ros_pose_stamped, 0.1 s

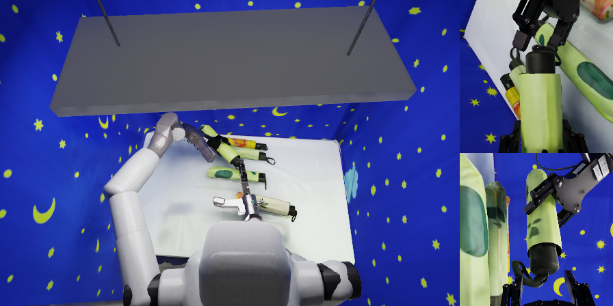R 466 -49 129, 100 9 1, -1 -1 100, 57. L 556 21 130, 0 -67 -74, -50 64 -58, 55. Camera -12 22 1142, 47 -2 -88, -6 -100 -1
right_pose: {position: {x: 0.4660, y: -0.0493, z: 0.1289}, orientation: {x: 0.476, y: 0.519, z: 0.527, w: 0.476}}
right_gripper: {position: 0.0567}
left_pose: {position: {x: 0.5557, y: 0.0215, z: 0.1297}, orientation: {x: 0.238, y: -0.901, z: 0.349, w: 0.094}}
left_gripper: {position: 0.0549}

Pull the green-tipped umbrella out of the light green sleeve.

right_pose: {position: {x: 0.4827, y: -0.0362, z: 0.1323}, orientation: {x: 0.474, y: 0.518, z: 0.529, w: 0.477}}
right_gripper: {position: 0.0565}
left_pose: {position: {x: 0.5557, y: 0.0213, z: 0.1298}, orientation: {x: 0.239, y: -0.901, z: 0.349, w: 0.093}}
left_gripper: {position: 0.0411}
